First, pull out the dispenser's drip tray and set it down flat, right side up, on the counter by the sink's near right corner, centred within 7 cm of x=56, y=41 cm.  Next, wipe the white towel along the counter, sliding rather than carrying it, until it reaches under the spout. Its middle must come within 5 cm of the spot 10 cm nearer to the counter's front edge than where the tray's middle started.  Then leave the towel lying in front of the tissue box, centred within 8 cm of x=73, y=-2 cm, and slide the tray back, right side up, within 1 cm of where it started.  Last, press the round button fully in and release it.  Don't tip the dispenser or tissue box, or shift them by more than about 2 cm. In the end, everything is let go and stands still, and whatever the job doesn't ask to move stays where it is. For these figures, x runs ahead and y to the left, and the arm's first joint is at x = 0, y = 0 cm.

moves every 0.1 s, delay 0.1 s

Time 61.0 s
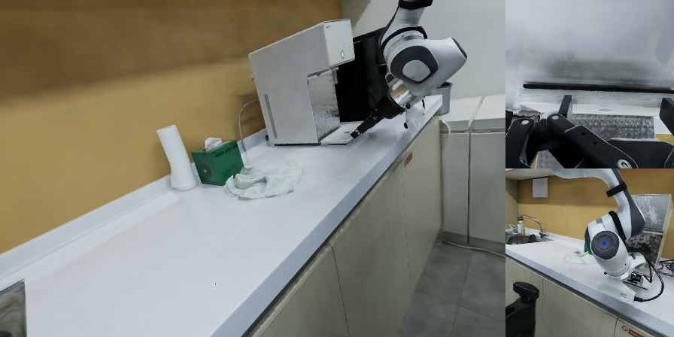C518 R577562469442558557431502428083e614442356

R501511504497503500500
R501511504497503500500
R501511504497503500500
R501510504497503500500
R501507503
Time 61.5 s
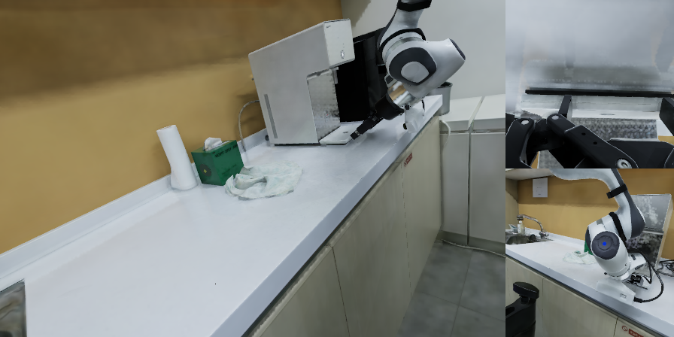C518 R577564470443559557430501429083e614442356

R501503502
hold
R501498500
R501497500
R501498499
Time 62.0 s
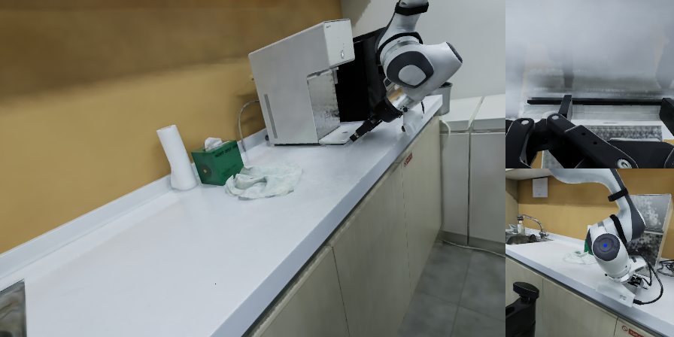C518 R577566471444560557429499430083e614444358

R501498499
R501498498
R500498498
R500499498
R500499498
R500499498
R503496495
R506493492
R513485485
R519478476
R520460472501496502460
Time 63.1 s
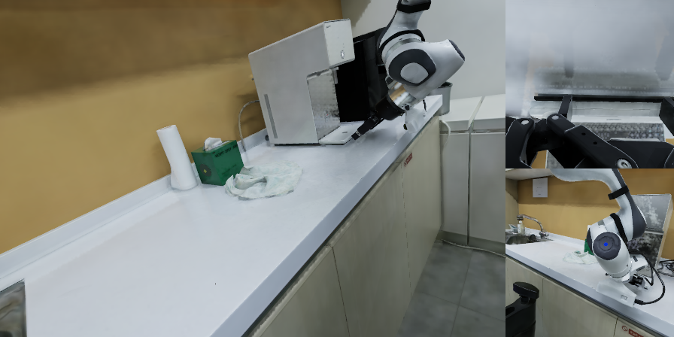C518 R580564470445560557428500430083e615442356

R517443471502493503460
R514427472503490506460
R511417472504489507460
R510414472504488507460
R509415471503488507460
